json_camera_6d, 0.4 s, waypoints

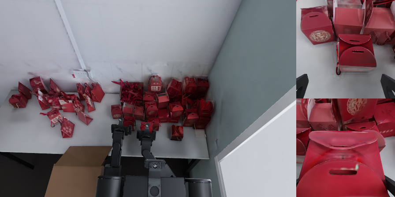R -14 245 1315, -1 -27 96, 100 8 3, 88. L -191 209 1334, 4 -25 97, 100 7 -2, 99. Camera 1385, 2 -57 -82
{"right": {"position": [-0.014, 0.245, 1.315], "rotation": [0.086, -0.960, -0.267, 0.996, 0.080, 0.033], "gripper": 0.088}, "left": {"position": [-0.191, 0.209, 1.334], "rotation": [0.059, -0.966, -0.250, 0.998, 0.067, -0.023], "gripper": 0.099}}

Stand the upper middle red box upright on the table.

{"right": {"position": [-0.019, 0.286, 1.378], "rotation": [0.048, -0.966, -0.255, 0.999, 0.048, 0.004], "gripper": 0.083}, "left": {"position": [-0.191, 0.209, 1.334], "rotation": [0.059, -0.967, -0.249, 0.997, 0.067, -0.024], "gripper": 0.100}}
